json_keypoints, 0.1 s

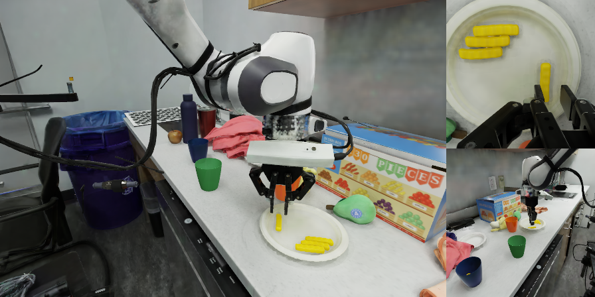R 551 -115 47, -1 -2 -100, -53 85 -2, 25. Camera 178 -342 357, 63 69 -37, 73 -68 -1
{"arm": {"points": [552.2, -112.5, 167.2, 563.3, -134.5, 47.6, 539.1, -96.1, 46.9]}}

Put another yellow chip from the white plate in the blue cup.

{"arm": {"points": [557.1, -116.7, 162.4, 569.9, -135.4, 42.4, 544.9, -97.6, 42.4]}}
